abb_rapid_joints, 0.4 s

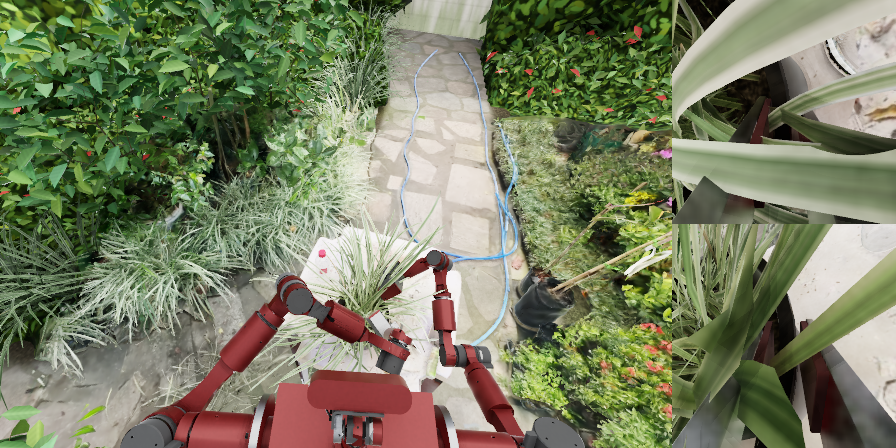R joints 148 -94 -88 -49 49 109 -48, 529 -56 157, -15 75 -64, 88 -19 -43, 14. L joints -27 128 28 -79 -102 65 -61, 368 -99 162, 39 9 -92, -69 -62 -36, 10. Camera -84 27 1285, 64 4 -77, 6 -100 0
T_ROB_R: MoveAbsJ [148.5,-94.3,-88.4,-49.4,48.8,108.6,-48.2], vmax, fine, tool0;
T_ROB_R: g_MoveTo 13.6;
T_ROB_L: MoveAbsJ [-27.1,127.6,28.4,-79.3,-101.9,65.2,-61.4], vmax, fine, tool0;
T_ROB_L: g_MoveTo 10.3;

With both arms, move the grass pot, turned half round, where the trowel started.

T_ROB_R: MoveAbsJ [146.8,-93.8,-86.4,-55.9,46.9,106.3,-40.7], vmax, fine, tool0;
T_ROB_R: g_MoveTo 0.0;
T_ROB_L: MoveAbsJ [-28.4,122.2,27.9,-85.4,-97.8,61.7,-54.7], vmax, fine, tool0;
T_ROB_L: g_MoveTo 0.0;
